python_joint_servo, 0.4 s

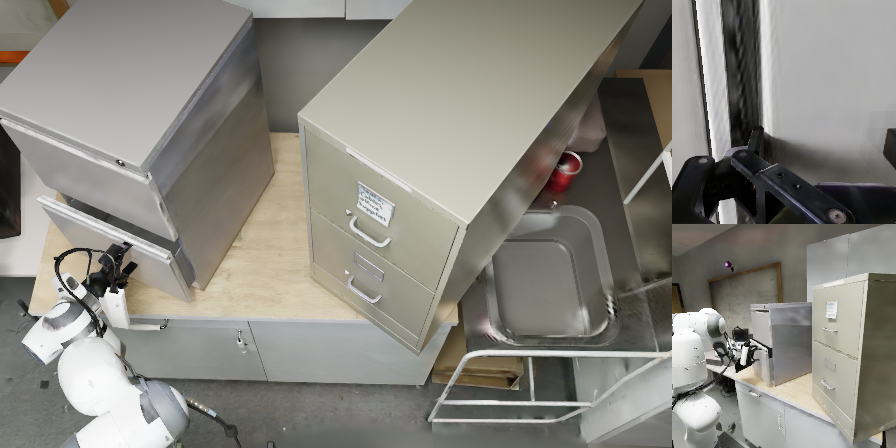R joints 0 4 36 -131 -99 119 42, 598 203 269, 86 -43 -27, -24 13 -96, 88. Camera -115 -304 1752, 47 0 -88, 0 -100 0
arm.servo_j([0.005, 0.073, 0.631, -2.280, -1.724, 2.071, 0.737])
arm.gripper.move(0.088)

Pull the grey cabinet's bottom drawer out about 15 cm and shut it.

arm.servo_j([-0.025, 0.162, 0.595, -2.180, -1.780, 2.115, 0.682])
arm.gripper.move(0.087)
